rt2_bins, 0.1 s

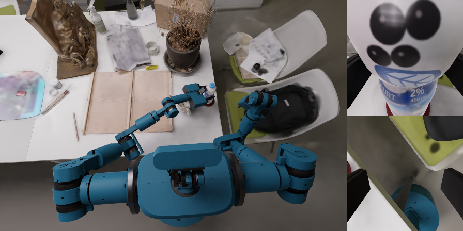R 389 -409 126, 28 1 -96, -62 -76 -19, 72. L 523 -215 124, 32 -89 -33, -94 -34 -1, 72. Camera -28 32 1169, 37 -2 -93, -7 -100 -1

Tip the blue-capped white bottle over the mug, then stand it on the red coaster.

0 128 128 128 128 128 128 0 128 128 128 128 128 128 0
